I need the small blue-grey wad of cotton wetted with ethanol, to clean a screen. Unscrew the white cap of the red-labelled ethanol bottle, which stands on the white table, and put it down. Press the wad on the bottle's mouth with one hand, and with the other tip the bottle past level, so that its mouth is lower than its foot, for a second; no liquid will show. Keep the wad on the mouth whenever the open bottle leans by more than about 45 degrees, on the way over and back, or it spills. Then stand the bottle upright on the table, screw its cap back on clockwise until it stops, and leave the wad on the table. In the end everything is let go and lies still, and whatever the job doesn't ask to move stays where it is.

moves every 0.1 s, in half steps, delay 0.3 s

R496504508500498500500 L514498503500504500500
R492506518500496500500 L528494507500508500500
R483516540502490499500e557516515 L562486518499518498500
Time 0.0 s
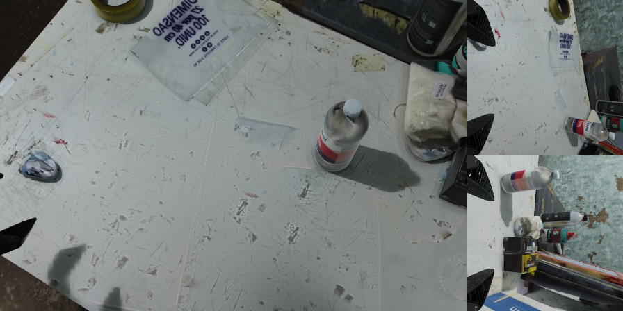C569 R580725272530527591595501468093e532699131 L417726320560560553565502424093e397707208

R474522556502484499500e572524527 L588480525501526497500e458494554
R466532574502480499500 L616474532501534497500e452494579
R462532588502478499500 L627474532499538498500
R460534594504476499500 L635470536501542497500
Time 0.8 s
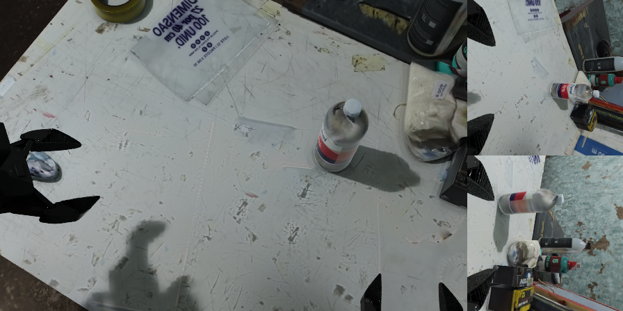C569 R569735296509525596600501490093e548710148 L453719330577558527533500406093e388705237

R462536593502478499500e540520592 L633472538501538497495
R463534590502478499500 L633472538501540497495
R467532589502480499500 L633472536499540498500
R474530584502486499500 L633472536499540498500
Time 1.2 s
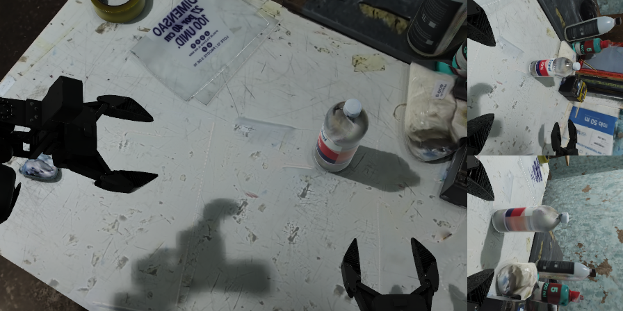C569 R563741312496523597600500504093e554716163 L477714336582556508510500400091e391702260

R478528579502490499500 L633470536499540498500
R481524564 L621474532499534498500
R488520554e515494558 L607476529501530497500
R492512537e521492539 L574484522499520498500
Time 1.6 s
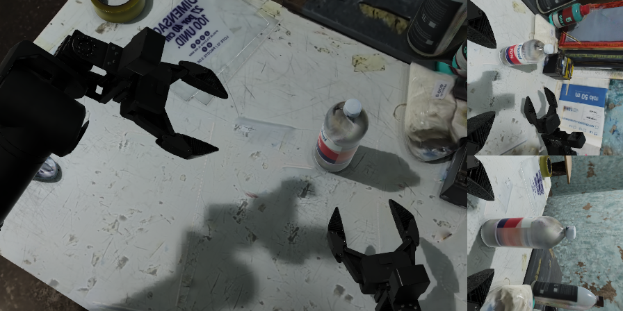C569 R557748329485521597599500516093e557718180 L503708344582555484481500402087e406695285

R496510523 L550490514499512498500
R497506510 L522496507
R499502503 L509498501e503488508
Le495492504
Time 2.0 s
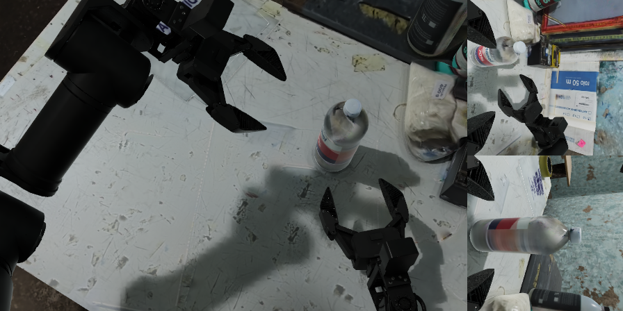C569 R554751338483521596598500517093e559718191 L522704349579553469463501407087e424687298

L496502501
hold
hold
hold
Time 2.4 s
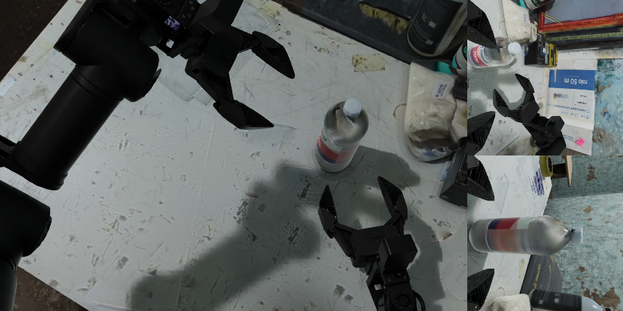C569 R554752339483521596598500517093e559717192 L523703349579553468462501407087e426685299

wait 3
R500504511
R497506520
R491508544
R489510562e504486569
R488512571e504478581
R490514572
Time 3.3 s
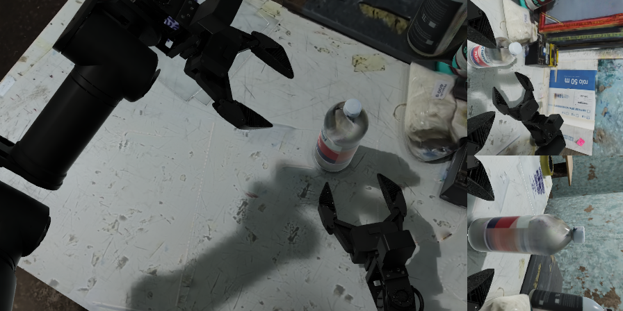C569 R554753343484521596599500517093e558717198 L522703349579553468462501407087e426685299

R487514564
R488510555
R492508541e500472558
R493506534e502472552
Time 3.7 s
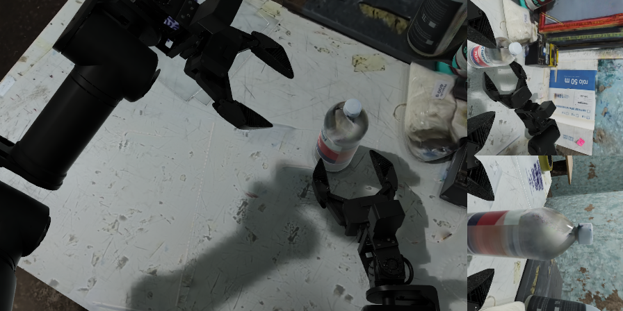C569 R552755355483521596599500517093e558713210 L522703349579553468462501407087e426685299

R496508525
R494506517
R495502508500500500460
R496500501500500500460
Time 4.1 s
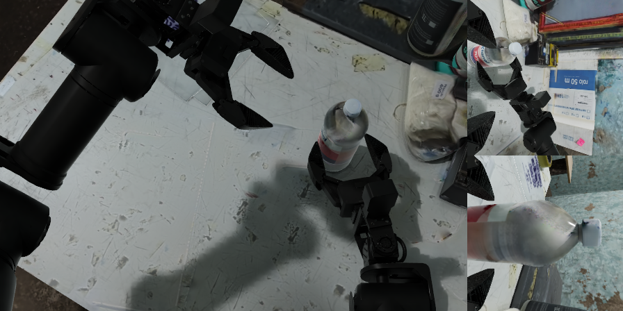C569 R551757364483521596599500517093e556708222 L522703349579553468462501407087e426685299

R498500501500500500460
R498500501500500500460
R497500499500500500460
R497500499500500500460
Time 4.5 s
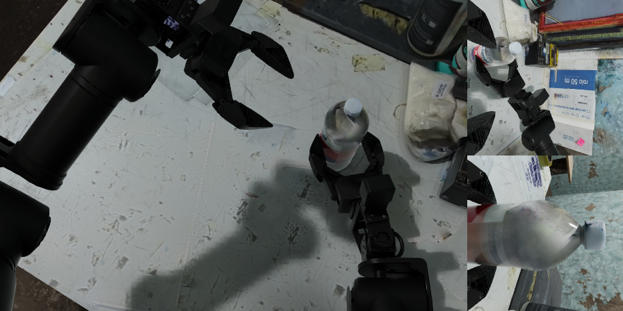C569 R551757365483521596599500517077e555707224 L523703349579553468462501407087e426685299

hold
hold
hold
hold
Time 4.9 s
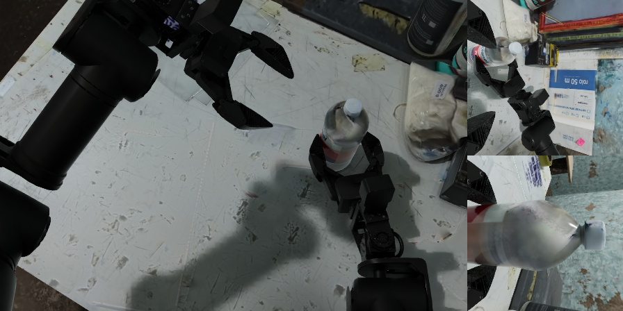C569 R550757365484521596599499517077e555707224 L523703349579553468462501407087e426686299

R499496498 L506504498
R498490494 L509506497
R496484478500494500490 L521512492
R494478462501490502490 L527518488
R492478443503484501490e557510436 L536526482498500501494
R486478433504480500490e561506433 L541528483498500501494
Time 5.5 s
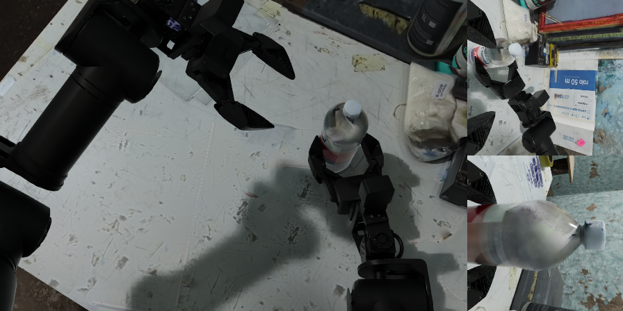C569 R550757363483522596598500518077e557708221 L524704349579553469463501407087e427686299

R485484437506480498490 L542528480498502501493e520506497
R486488450504484500490 L540530481500502500495
R492492473504492500490 L541528483
R497498491 L542528482
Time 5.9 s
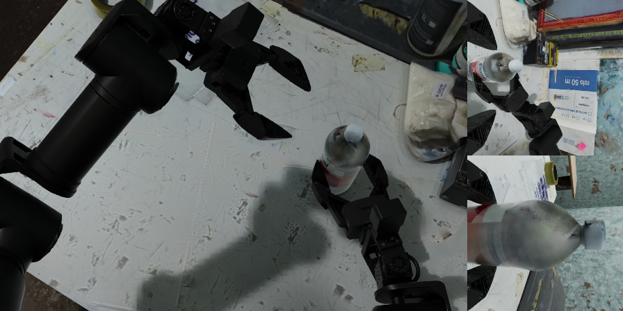C569 R549757350472523593596500529077e566711210 L531709346579553469463501407083e430688298

R497498499 L538526482
R498500501 L532524484
L524516489
L516512492
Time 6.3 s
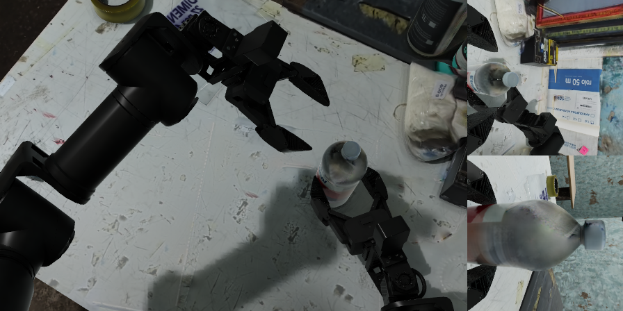C569 R547757345467522592594499534077e568711205 L538714343579553468462501407079e434689297

L508506497
L504504499
hold
hold
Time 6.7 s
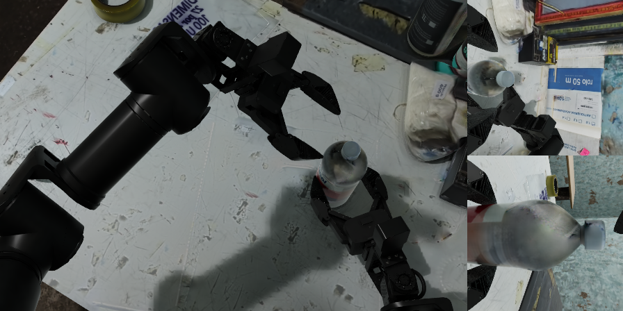C569 R547757345467521592594499533077e568711205 L542717341579553468462501408079e437690296

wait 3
L508504497500500500490
L513508495500500500490
L526518490500500500478
L536526487498500501483
L535524485498500501480
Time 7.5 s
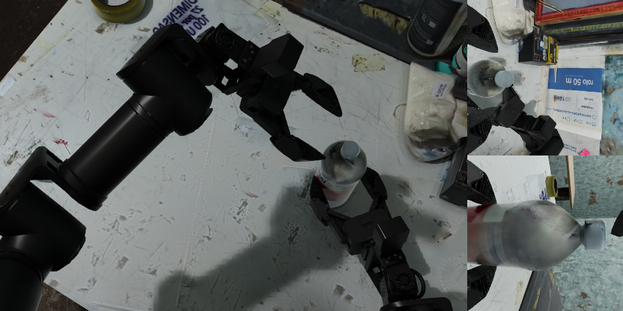C569 R547757345467521592594499534077e568711205 L544718341579553468462501407075e438691296

L527518488500500500487
L519510493500500500490
L511508494500500500494
L504504499500500500460
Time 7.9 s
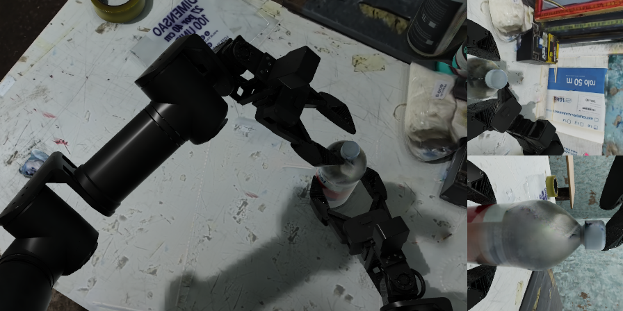C569 R547757345467521592594499534077e568711205 L550723338579553468462500407050e442692295

L502500499500500500460
L502500499500500500464
L501500497500500500472
L501500497500500500472
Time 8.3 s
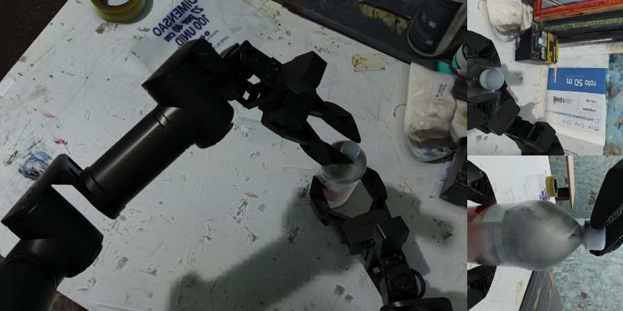C569 R547757345467521592594499534077e568711205 L552724338579553468462500407033e443692294

L499500498500500500472
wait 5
R502500499 L500500500500498500490
R503500501500506500490 L500500500500488500490
R504500500500512500490 L501500502500478500490
R504500500501518502490 L501500502500468500490
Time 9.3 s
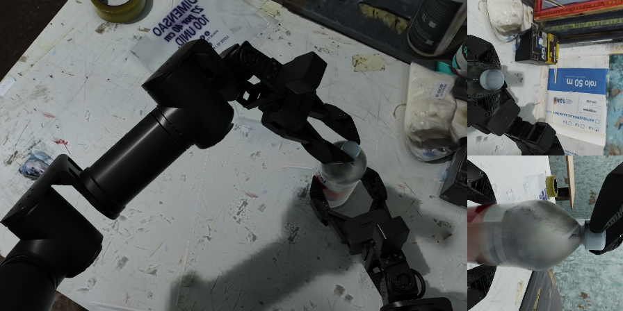C569 R547757345467521592594499534077e568712205 L552724338579553469463501407029e442693294

R504500500501520502490 L499500503500464500490
R502500499500520500490 L498500501500462500490
R504500499498520501490 L498500501499460498490
R504500499499520503490 L498500501499458498490
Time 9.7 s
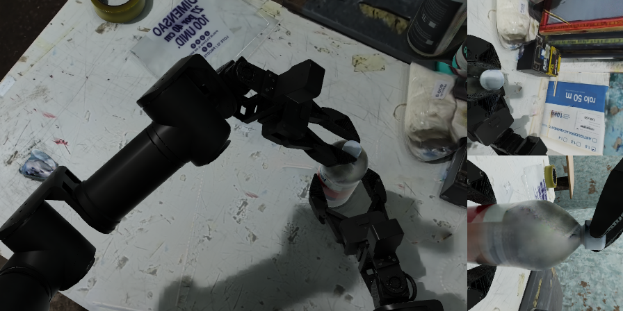C569 R548757345476521595597499524077e566713203 L552724339583553483480500402029e440698290

R504500499501522502490 L498500501500458500490
R506500500500522500490e490504497 L498498501500460500490e518530455
R506500498500522500490e492502501 L498498501499460498490e524528455
R504500499500520500490 L496498501500460500490
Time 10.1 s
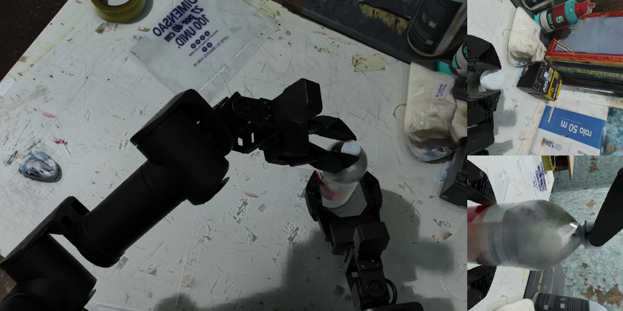C569 R549757345490521597599500510077e563715201 L552724339584553508510501400029e440706280

R504500499501520502490 L496496501498460501490
R504500499501518502490 L499494503497466499490
R504500499500514500490 L499496503499472498490
R502502499500508500490e505496507 L496498501500484500490e508504486
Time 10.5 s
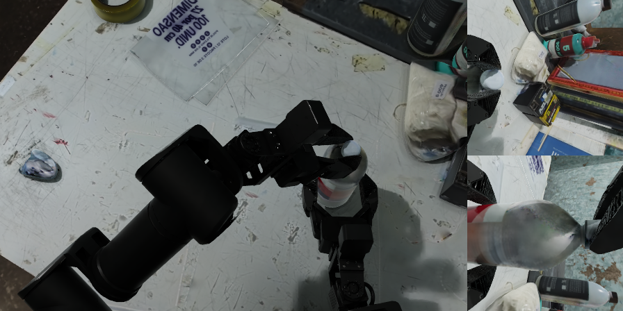C569 R550757345505521598600499495077e560716201 L552723340578553532538501407029e445712271

Re514494508 L498498501500492500490e492500507
L495494504
L497490503
L499478503
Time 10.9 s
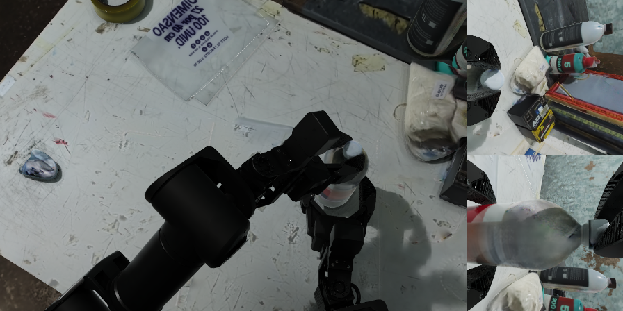C569 R550757345514521597599500486077e558716201 L552723340572553544552500415029e452714264

L499468503e499488526
Re515494507 L499464503e498486530
Re518492508 L495466508
L493478511
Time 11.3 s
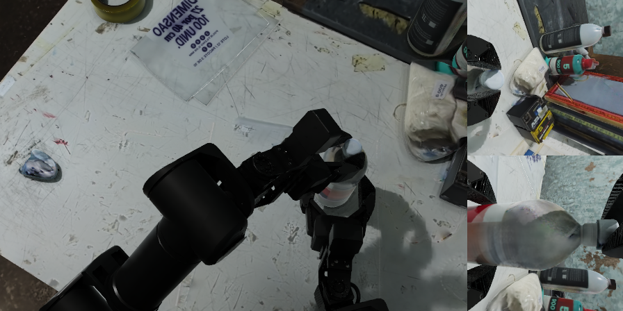C569 R550757345513521597599500486077e559716202 L552719339572553544552500415029e452713266

L496490508
L496498506
L496498506
L496498506
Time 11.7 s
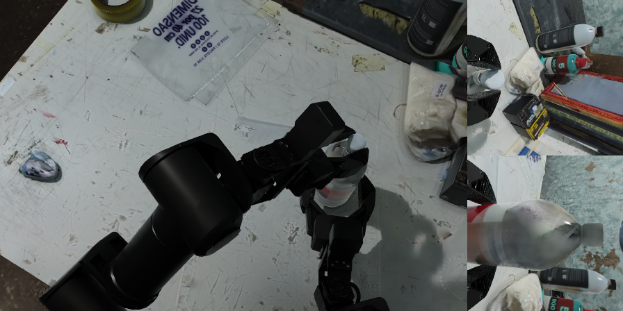C569 R550757345513521597599500486077e560715203 L552715340572553544552500415029e452711270

L496498506
L498498505
L499498503
L499500503
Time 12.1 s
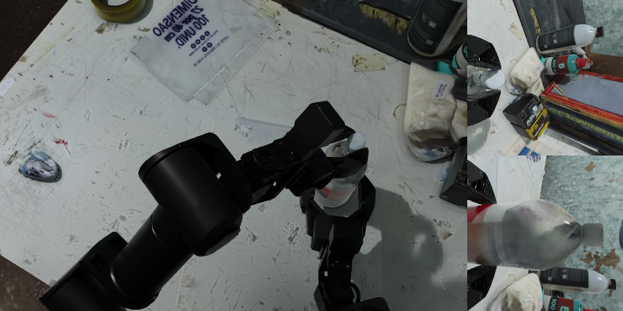C569 R550757345513521597599500486077e561715203 L552715340572553545552500415029e452711270

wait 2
L488500502
L476500505
L446502509
L425502511
L406512517e413508507
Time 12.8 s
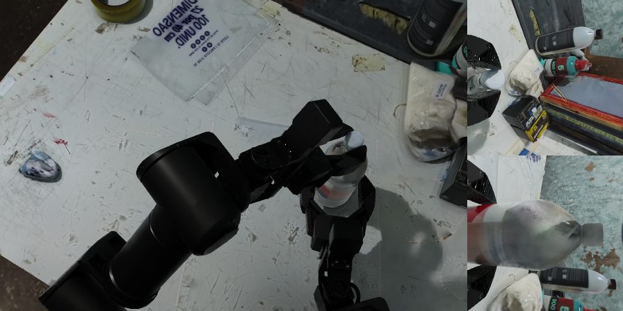C569 R550757345513521597599500486077e561715203 L549714341572553545553501415029e449711270

L404524516e398508501
L398554525
L406578517
L410604510
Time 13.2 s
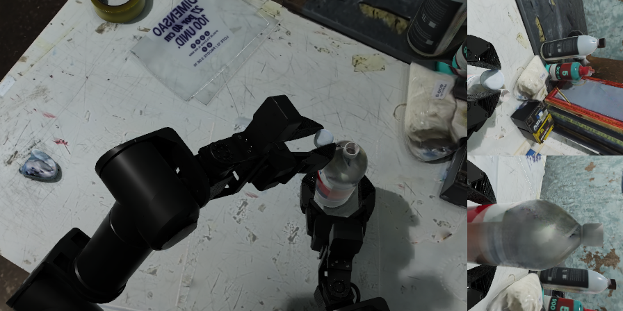C569 R550757345513521597599500486077e561715203 L533716343572553545552500415029e436713269

L412612509
L422622507
L430626507
L449634502
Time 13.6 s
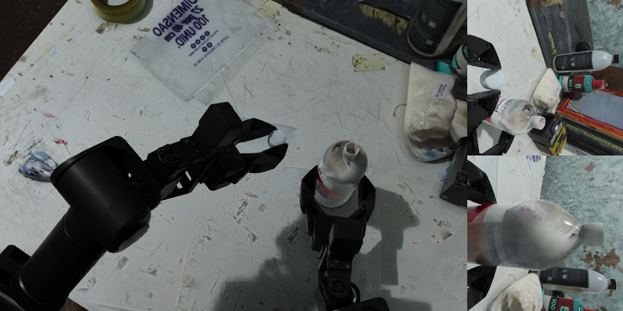C569 R550757345513521597599500486077e561715203 L519729346573551545553501415029e418714264

L463638499
L480626492
L488614492
L495586493e522512485
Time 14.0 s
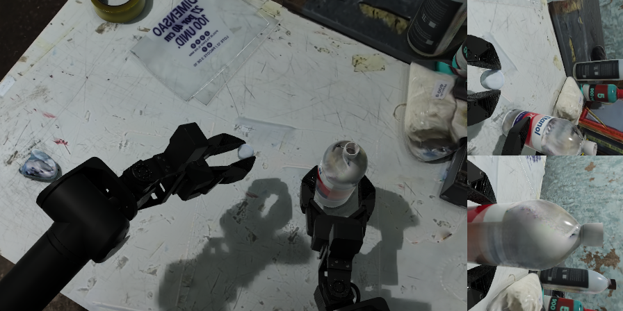C569 R550757345513521597599500486077e561715203 L507755349572552546553502415029e408714255

L497568492e522510490
L500540496
L500530496
L503516497
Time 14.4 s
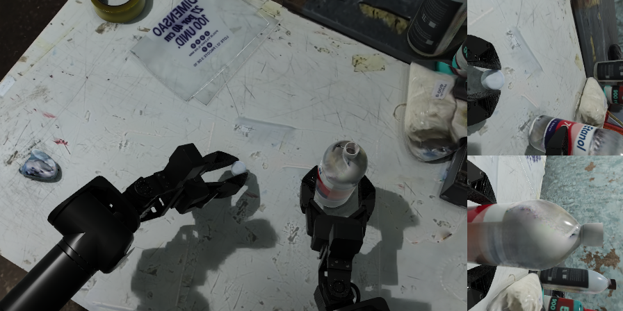C569 R550757345513521597599500486077e561715203 L505773349572553546553501415029e410716252

L502510495
L503504497500502500522
L503502497500502500522
L501502497499500498519
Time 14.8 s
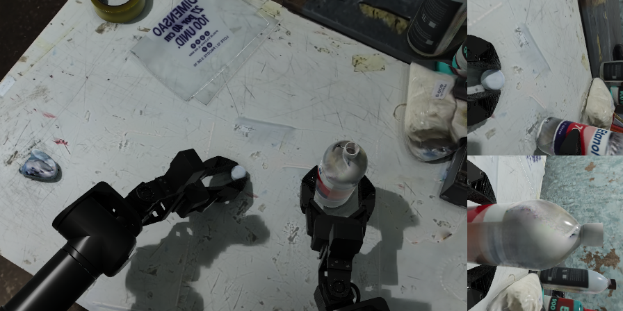C569 R550757345513521597599500486077e561715203 L505776348572553545553501415029e411716252

L501502497497500499508
L499504496
hold
hold
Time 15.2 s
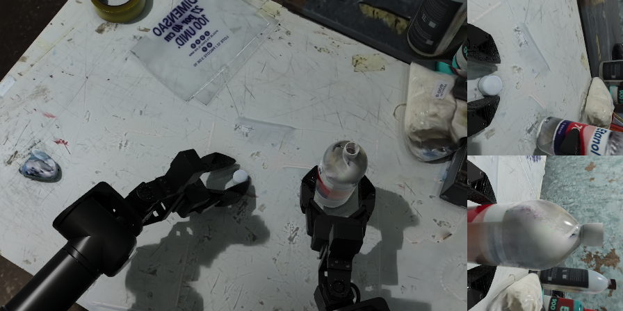C569 R550757345513521597599500486077e561715203 L505777348572553545553500415049e411716252

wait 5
L497490499501500502505
L497480497501500502505
L486456497503502501515
L475442496501502502513
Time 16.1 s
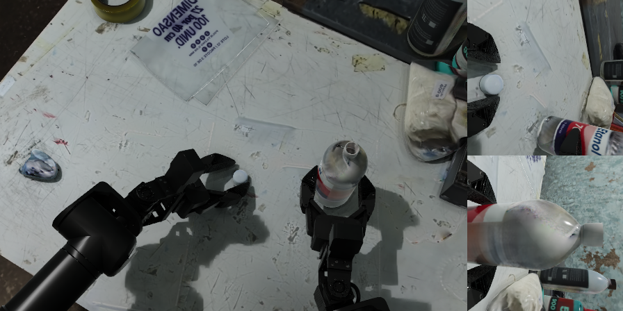C569 R550757345513521597599500486077e561715203 L505777348572553545553500415050e411716252

L441442501499510509517
L413448502499518513512
L376464511497522520511
L363474510496524523507
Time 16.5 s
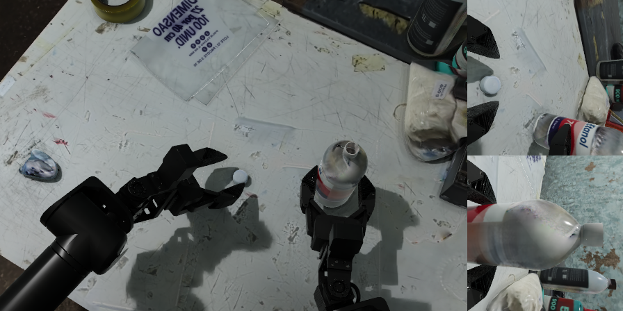C569 R550757345513521597599500486077e561715203 L501769346572555542551500414064e405714252

L350478515497526527508e421428529
L353478512497528527506e431426527
L352480514494526525508
L350482515495526527506
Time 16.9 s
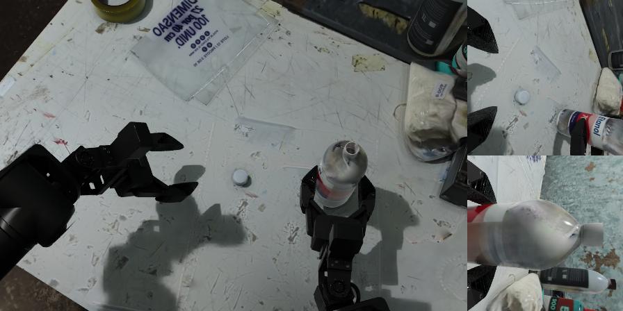C569 R550757345513521597599500486077e561715203 L474761347570567525532503405078e388700259

L350482515495526527508
L351482512495526527506
L355488513496522525506
L361494511497520520500
